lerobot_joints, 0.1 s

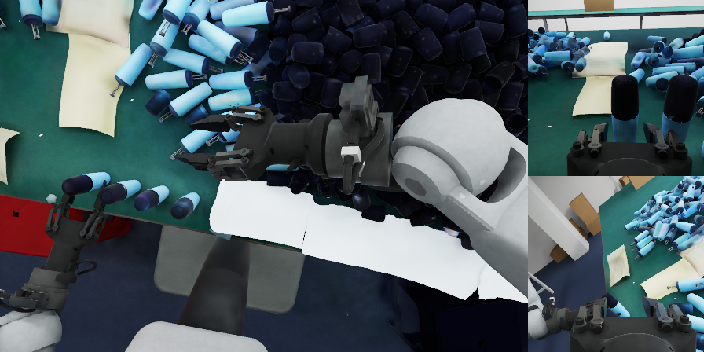R joints 27 36 -81 109 97 -21 -34, 346 69 278, -17 90 -41, 82 -11 -56, 52. L joints 107 -20 14 -118 -27 -36 -58, 213 295 63, 91 0 -42, -1 -100 0, 52. Camera 370 -25 721, -11 -3 -99, 20 -98 1
{"right_j1.pos": 27.1, "right_j2.pos": 35.9, "right_j3.pos": -81.2, "right_j4.pos": 108.5, "right_j5.pos": 96.6, "right_j6.pos": -21.1, "right_j7.pos": -33.9, "right_grip.pos": 59, "left_j1.pos": 106.9, "left_j2.pos": -19.7, "left_j3.pos": 13.7, "left_j4.pos": -117.9, "left_j5.pos": -27.1, "left_j6.pos": -35.9, "left_j7.pos": -58.2, "left_grip.pos": 58}

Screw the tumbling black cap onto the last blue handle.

{"right_j1.pos": 27.2, "right_j2.pos": 35.9, "right_j3.pos": -81.3, "right_j4.pos": 108.5, "right_j5.pos": 96.6, "right_j6.pos": -21.1, "right_j7.pos": -33.9, "right_grip.pos": 60, "left_j1.pos": 107.0, "left_j2.pos": -19.8, "left_j3.pos": 13.7, "left_j4.pos": -118.0, "left_j5.pos": -26.9, "left_j6.pos": -35.8, "left_j7.pos": -58.4, "left_grip.pos": 59}
